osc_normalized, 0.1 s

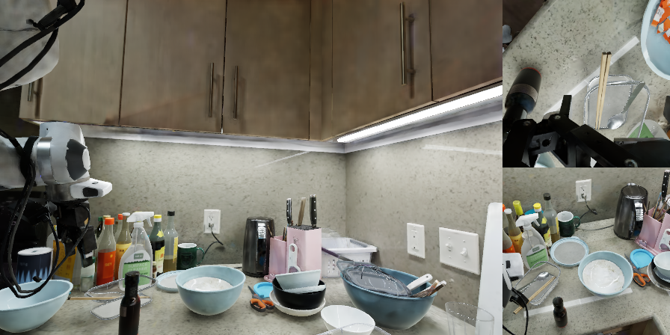R 411 340 181, 22 5 -97, 18 98 9, 89. Camera -27 -302 388, 93 37 7, 37 -93 3

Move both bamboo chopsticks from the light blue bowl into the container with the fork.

[-0.008, -0.009, -0.006, -0.004, 0.005, 0.000, -1.00]
